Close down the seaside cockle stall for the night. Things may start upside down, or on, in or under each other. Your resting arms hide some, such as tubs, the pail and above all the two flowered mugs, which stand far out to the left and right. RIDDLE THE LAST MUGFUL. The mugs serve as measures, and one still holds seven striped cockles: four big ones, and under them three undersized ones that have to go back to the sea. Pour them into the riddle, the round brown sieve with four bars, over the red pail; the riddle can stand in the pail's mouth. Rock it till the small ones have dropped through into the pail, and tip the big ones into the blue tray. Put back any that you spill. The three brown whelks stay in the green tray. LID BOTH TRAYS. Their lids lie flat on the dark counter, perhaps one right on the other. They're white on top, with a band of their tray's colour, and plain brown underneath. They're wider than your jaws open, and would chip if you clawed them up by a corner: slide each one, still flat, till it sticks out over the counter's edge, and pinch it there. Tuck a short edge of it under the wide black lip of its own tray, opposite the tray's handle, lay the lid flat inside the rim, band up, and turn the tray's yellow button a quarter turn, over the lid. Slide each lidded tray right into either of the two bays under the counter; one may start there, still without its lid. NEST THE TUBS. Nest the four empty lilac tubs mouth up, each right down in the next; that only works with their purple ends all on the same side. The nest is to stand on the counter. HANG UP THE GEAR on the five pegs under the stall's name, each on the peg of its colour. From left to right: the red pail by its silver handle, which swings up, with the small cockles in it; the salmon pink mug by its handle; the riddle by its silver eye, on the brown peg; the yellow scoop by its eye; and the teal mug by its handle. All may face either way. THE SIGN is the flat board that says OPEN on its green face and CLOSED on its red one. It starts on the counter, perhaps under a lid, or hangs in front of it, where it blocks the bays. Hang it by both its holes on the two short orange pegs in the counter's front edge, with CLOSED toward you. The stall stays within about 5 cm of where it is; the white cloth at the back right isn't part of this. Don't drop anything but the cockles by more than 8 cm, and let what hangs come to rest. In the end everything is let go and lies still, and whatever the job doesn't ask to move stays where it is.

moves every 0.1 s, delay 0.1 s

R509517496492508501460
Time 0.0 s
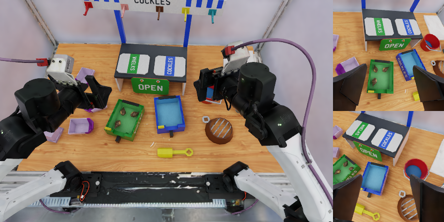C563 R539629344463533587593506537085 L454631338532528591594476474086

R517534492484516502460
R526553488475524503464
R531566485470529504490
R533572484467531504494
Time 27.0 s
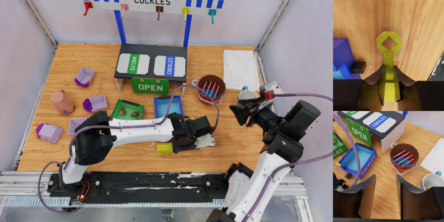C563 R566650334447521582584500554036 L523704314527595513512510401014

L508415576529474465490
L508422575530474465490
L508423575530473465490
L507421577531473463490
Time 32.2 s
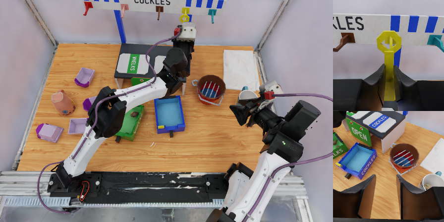C563 R566650334447521582584500554036 L524638410505472596600497494015

L505521510497501503490
L504515513
L501506510
L498498507
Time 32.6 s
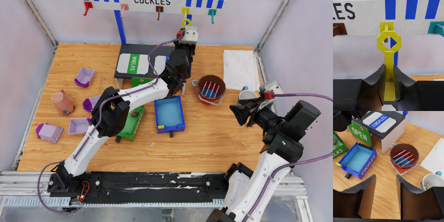C563 R566650334447521582584500554036 L526644412507475596600501493015

L497496503
L497496502
L498497506
L498497509
L498499512
L497502514
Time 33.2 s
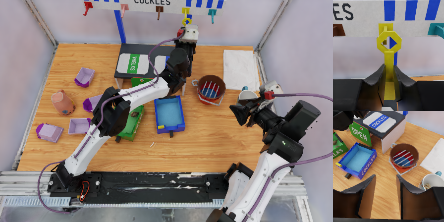C563 R566650334447521582584500554036 L527643413507474596600500492015

L496504515
L496507514
L495510513
L495511512
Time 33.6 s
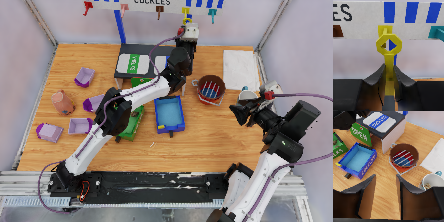C563 R566650334447521582584500554036 L528643415506473596600498493014

L495511511
L495511511
L495511511
L495511511
L495511511
L495511511
L495511511
L495511511
L495509507
L496507503
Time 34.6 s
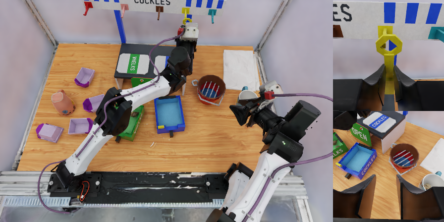C563 R566650334447521582584500554036 L528643415506473596600498493014

L496506501
L496506500
L495503496
L494499492
L494496492
L493484492
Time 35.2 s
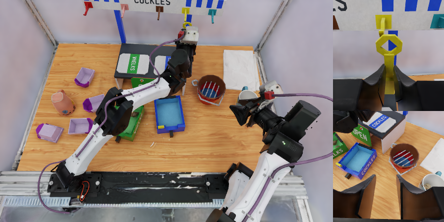C563 R566650334447521582584500554036 L528649415508476597600501492014

L493473492503500497490
L493471492503500497490
L493472492503500497490
L493473493503500497490
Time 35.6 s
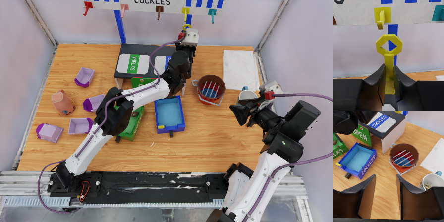C563 R566650334447521582584500554036 L528650415508477597600503492014

L494475494503499497490
L496480495503499497490
L498491497
hold
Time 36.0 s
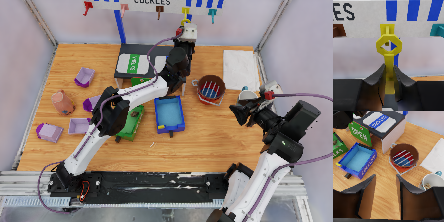C563 R566650334447521582584500554036 L526643413507474596600499492014

L501506500
L501506500
L500507501
L500507501
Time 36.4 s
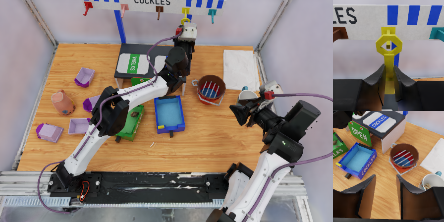C563 R566650334447521582584500554036 L526642413507474596600499493014

L500506502
L501507501
L502506501
L502506501
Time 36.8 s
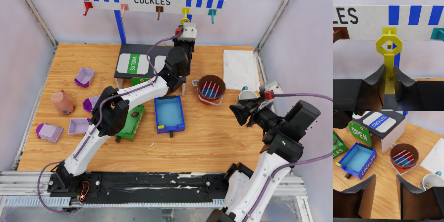C563 R566650334447521582584500554036 L525642413506474596600499494014

L502506501
L501506502
L502506501
L502505501
L502505501
L501505501
L501504501
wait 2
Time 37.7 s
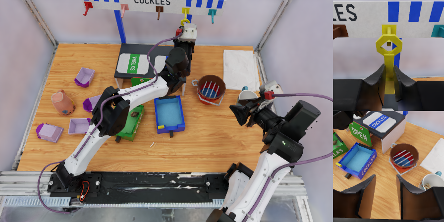C563 R566650334447521582584500554036 L525643414506474596600500494014

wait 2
L499498503
L498498506
L498498506
L500497506
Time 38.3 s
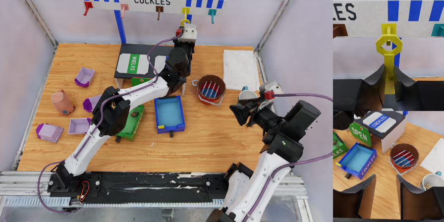C563 R566650334447521582584500554036 L526643414506474596600500494014

L499497507
L499496509
L498496510
L497497509
